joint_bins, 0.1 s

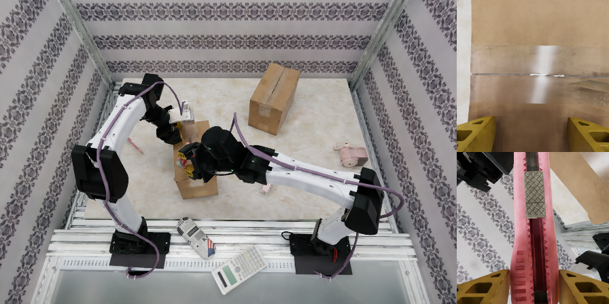R joints 66 89 77 -20 -6 114, 177 133 270, 25 82 -51, -58 -30 -76, 34. L joints -7 100 92 -72 24 68, 340 178 177, 9 -42 -90, -98 -18 -1, 51. Camera -173 -6 934, 50 1 -87, 1 -100 -1

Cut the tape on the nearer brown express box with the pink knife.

129 128 126 129 129 128 0 128 128 128 128 128 128 141
